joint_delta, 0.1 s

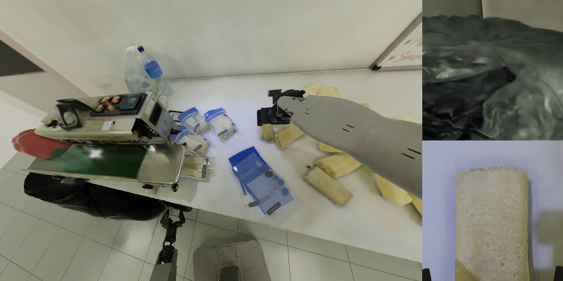R joints -73 -56 84 82 -128 -37 -53, 732 -379 79, 43 -11 -90, -25 -97 0, 75. L joints -22 4 0 -83 2 -7 0, 452 252 -280, 93 0 -37, -1 -100 -4, 89. Torso joints -360. Base. Camera 420 -146 554, 50 9 -86, -15 -97 -19

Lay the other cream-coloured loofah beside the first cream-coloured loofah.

R495533500434473464489501 B500500500
